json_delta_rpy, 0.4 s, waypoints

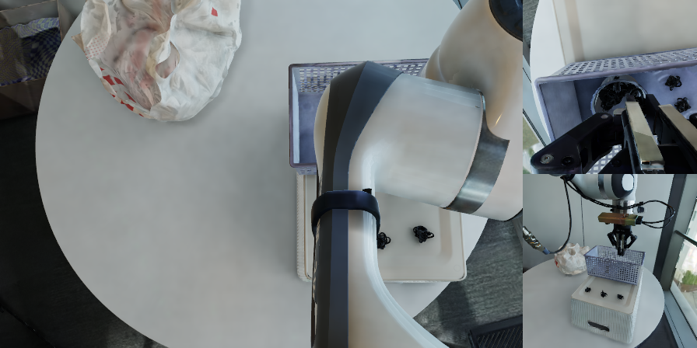R 617 -189 307, 1 -3 -100, 15 99 -2, 16. Camera 447 -10 933, 19 6 -98, -2 -100 -7

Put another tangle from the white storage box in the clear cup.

{"arm": {"position": {"x": 36.0, "y": -21.5, "z": -77.4}, "rotation": {"roll": 1.5, "pitch": 1.2, "yaw": 1.2}, "grip": 0.00}}
